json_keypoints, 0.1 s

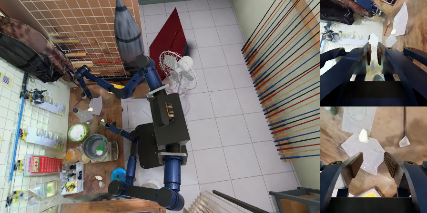R 562 -451 99, 12 14 -98, 50 -86 -6, 45. L 432 -165 206, 77 -61 -20, -29 -6 -96, 11. Camera 47 254 1516, -7 -34 -94, -98 19 0
{"right": {"points": [547.8, -468.3, 216.9, 546.0, -422.8, 101.2, 578.6, -479.4, 96.9]}, "left": {"points": [340.3, -92.2, 229.2, 428.0, -166.2, 190.9, 436.8, -164.5, 220.1]}}

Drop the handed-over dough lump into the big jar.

{"right": {"points": [575.7, -491.8, 205.6, 593.0, -454.6, 88.0, 612.7, -518.3, 89.6]}, "left": {"points": [335.6, -51.5, 256.7, 434.7, -110.5, 220.5, 442.5, -107.1, 247.6]}}
